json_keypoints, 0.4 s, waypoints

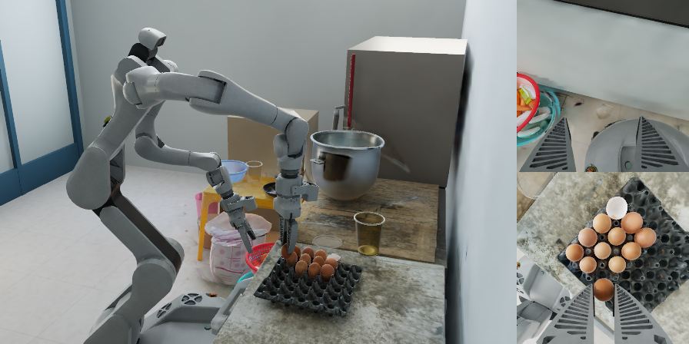R 488 -287 134, -1 -1 -100, 46 -89 1, 33. L 332 204 -129, 41 -4 -91, -1 -100 4, 119. Base. Camera 497 -1717 904, -7 94 -34, 100 7 0
{"right": {"points": [488.8, -286.1, 253.6, 475.5, -263.9, 133.4, 500.0, -311.0, 133.7]}, "left": {"points": [282.5, 208.3, -19.9, 330.8, 134.4, -126.8, 332.5, 273.2, -131.7]}, "base": [0.0, 0.0, 0.000]}

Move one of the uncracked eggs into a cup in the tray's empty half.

{"right": {"points": [489.9, -283.4, 254.6, 477.6, -262.3, 134.5, 500.6, -306.4, 134.8]}, "left": {"points": [282.4, 208.4, -20.0, 330.8, 134.5, -126.9, 332.5, 273.3, -131.8]}, "base": [-0.1, 0.0, -0.001]}
